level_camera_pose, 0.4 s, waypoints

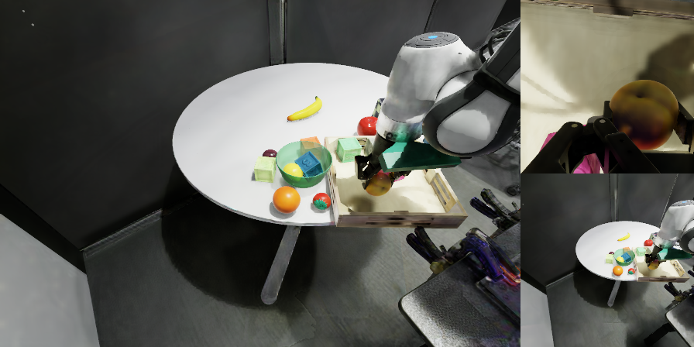R 259 500 431, 0 100 0, -100 0 -1, 57. Camera 556, -6 71 70, 100 8 0
R565625358500600500400500499057

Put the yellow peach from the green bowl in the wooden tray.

R563630360500600500400500499017
